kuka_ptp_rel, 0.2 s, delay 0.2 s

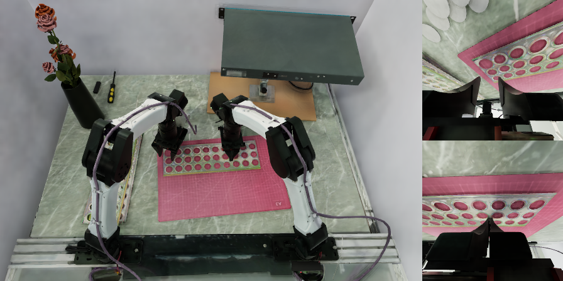R joints 31 128 99 -62 0 27, 328 -91 17, -1 -1 -100, 8 -100 1, 0. L joints -26 121 93 -63 0 -5, 327 142 37, 0 0 -100, -37 -93 0, 44. Camera -170 6 949, 52 -2 -85, -2 -100 1

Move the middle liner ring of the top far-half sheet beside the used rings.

L: PTP_REL {A1 0.19, A2 0.74, A3 -0.73, A4 1.72, A5 0.07, A6 0.04}
L: GRIP(44.8)
